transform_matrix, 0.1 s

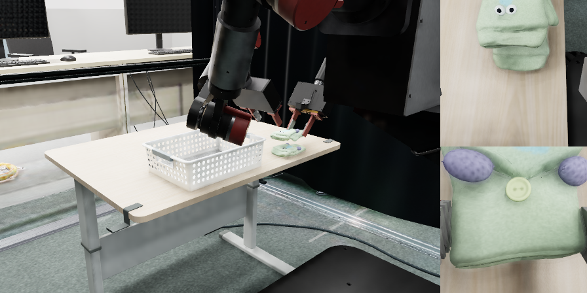R 407 -216 65, 2 58 -81, 100 -3 0, 56. L 404 -67 127, 5 -65 -76, -100 -7 0, 68. Camera -355 791 420, 71 -63 -32, -66 -75 0
right matrix: 0.023 1.000 0.022 0.407 0.814 -0.031 0.580 -0.216 0.580 0.005 -0.815 0.065; gripper: 0.056
left matrix: 0.052 -0.997 0.049 0.404 -0.761 -0.072 -0.645 -0.067 0.647 -0.004 -0.762 0.127; gripper: 0.068

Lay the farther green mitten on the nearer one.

right matrix: -0.013 1.000 -0.005 0.398 0.815 0.013 0.579 -0.211 0.579 0.003 -0.815 0.045; gripper: 0.015
left matrix: -0.002 -1.000 -0.002 0.398 -0.746 0.003 -0.666 -0.106 0.666 0.000 -0.746 0.111; gripper: 0.069
